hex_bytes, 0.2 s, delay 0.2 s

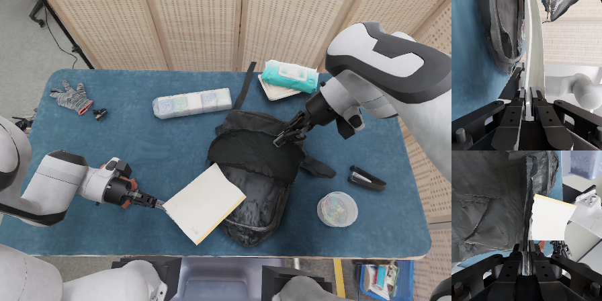R 154 598 267, -62 73 -29, -28 -55 -78, 5. L -179 722 109, 94 18 -28, 19 -98 -1, 6. Camera 841, 1 93 36, 100 -1 0

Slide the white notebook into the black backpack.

8088027F7800800800FFF89C8198DE8018747B1FFD
